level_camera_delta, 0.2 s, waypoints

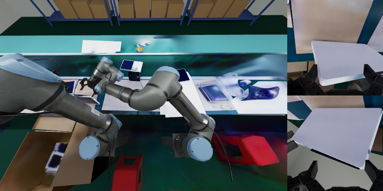R -455 595 295, -60 46 -65, 79 43 -43, 88. L -628 614 307, 39 86 -32, 92 -34 21, 88. Camera 771, -1 91 42, 100 1 0

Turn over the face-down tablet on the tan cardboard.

R501517547480500501500 L504521544480500500500
